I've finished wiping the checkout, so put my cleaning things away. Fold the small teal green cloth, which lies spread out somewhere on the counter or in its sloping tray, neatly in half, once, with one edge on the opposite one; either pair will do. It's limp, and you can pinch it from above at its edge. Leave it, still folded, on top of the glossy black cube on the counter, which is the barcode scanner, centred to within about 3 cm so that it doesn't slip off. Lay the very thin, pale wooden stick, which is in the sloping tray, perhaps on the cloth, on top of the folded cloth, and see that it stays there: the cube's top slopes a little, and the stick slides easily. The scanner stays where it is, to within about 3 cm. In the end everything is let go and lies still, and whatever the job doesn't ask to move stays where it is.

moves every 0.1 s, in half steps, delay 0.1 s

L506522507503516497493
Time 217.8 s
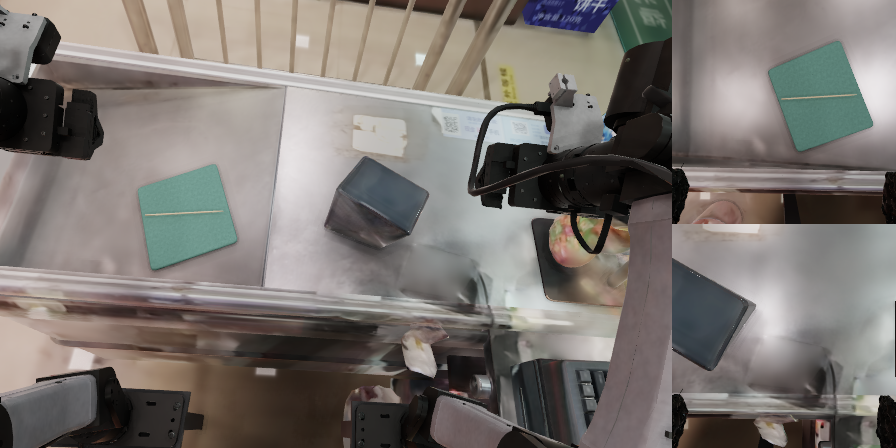C563 R571604317503589545600500494094 L435605325504590544600498495094

L512546513505532495493
L520562519508546492491
L525554524518554489494
L531542529523560487490
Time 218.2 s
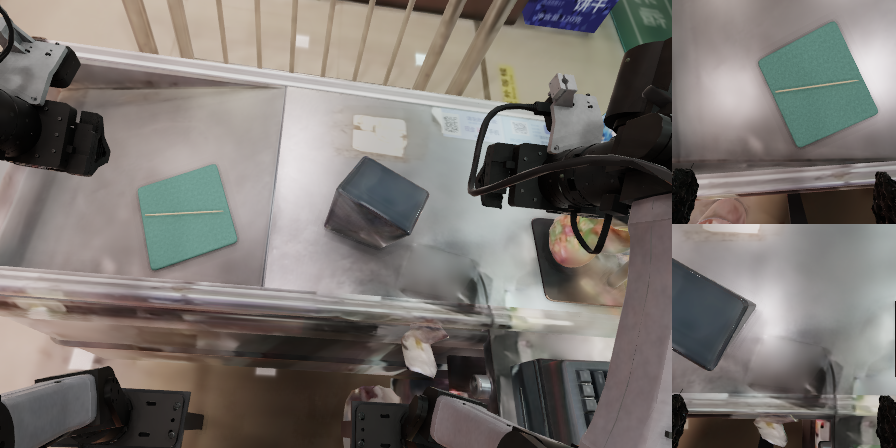C563 R571604317503589545600500494094 L435617326513591539598494481083

L535538530528562488493
L536538532527564486490
L536544532525564487493
L534548532523564485490
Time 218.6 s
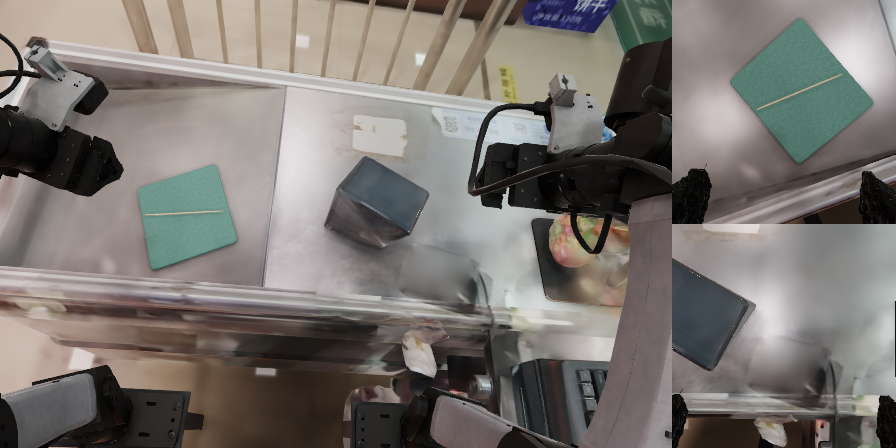C563 R571604317503589545600500494094 L438627329528587540589491455070

L534556532520564484494
L535560530520562484491
L535558528520562484493
L536556525520562482490
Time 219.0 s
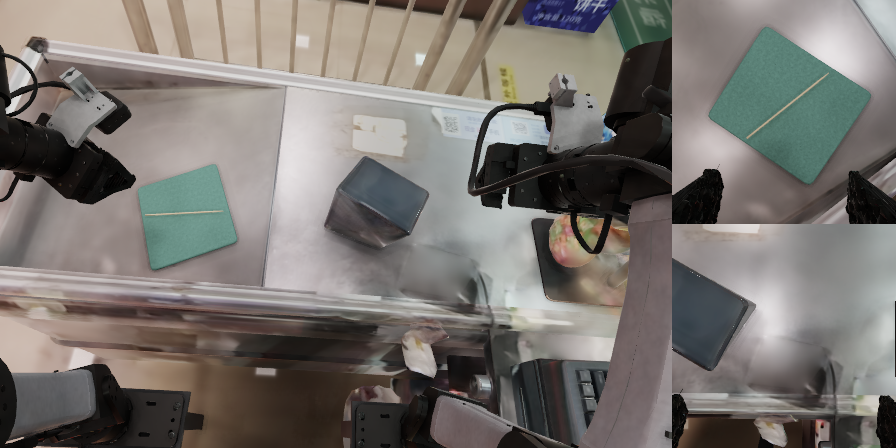C563 R571604317503589545600500494094 L441638333543584533573490432058

L534556524520562482493
L533558520517562481490
L533560516516560481493
L533556516516560481491
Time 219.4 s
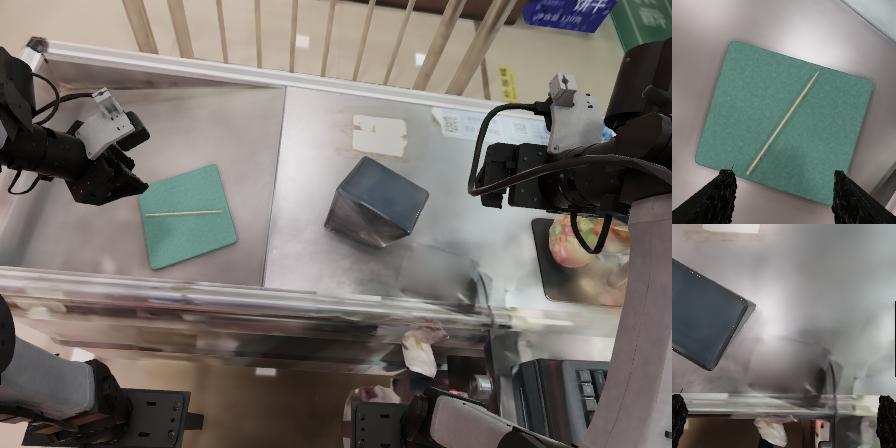C563 R571604317503589545600500494094 L444651337555580523550490414046

L532550518519560480494
L533540520519560480490
L532536518519558478493
L536536511514556477491
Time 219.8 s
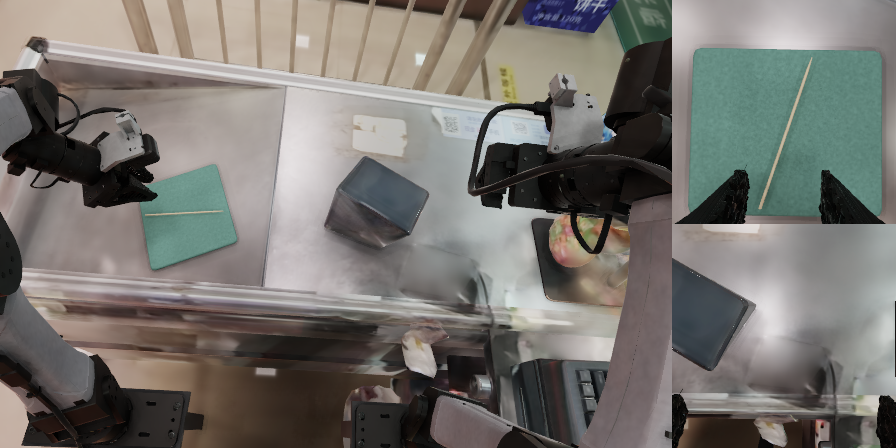C563 R571604317503589545600500494094 L445662341563577512525495403034

L540538501510556476494
L541538491502540479500
L537532486499524482500
L535522482495512483500
